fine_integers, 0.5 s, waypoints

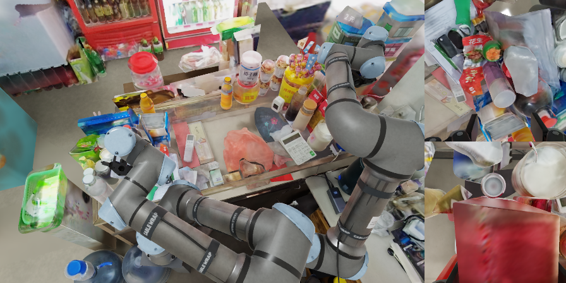R 679 -510 240, 0 0 -100, -38 93 0, 88. L 296 341 295, 44 16 -88, 15 96 25, 61. Camera -151 43 1097, 52 2 -85, 6 -100 1
67875,-50975,23992,6033,-30800,70,8758,29627,34120,29514,2876,26715,2930,6084

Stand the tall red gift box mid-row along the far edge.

67883,-50978,24100,6042,-30797,59,4617,29623,34120,29533,2885,26714,2934,6080
